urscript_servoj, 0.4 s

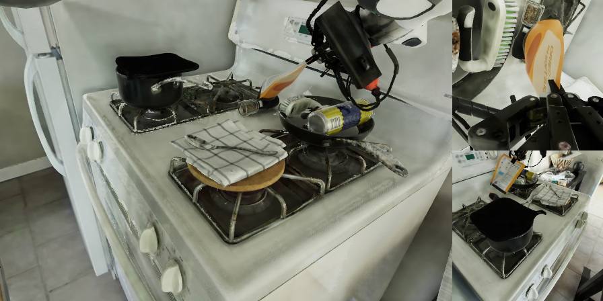R joints -13 44 -1 -59 54 97 -37, 781 14 185, 17 78 -60, -27 62 73, 1. Camera 228 -377 351, 54 65 -53, 79 -62 4
servoj([-0.2351, 0.7654, -0.0241, -1.0316, 0.9477, 1.6891, -0.6438])
rq_move(252)

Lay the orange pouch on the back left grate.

servoj([-0.2319, 0.7575, -0.0254, -0.9845, 0.9399, 1.6464, -0.5788])
rq_move(254)
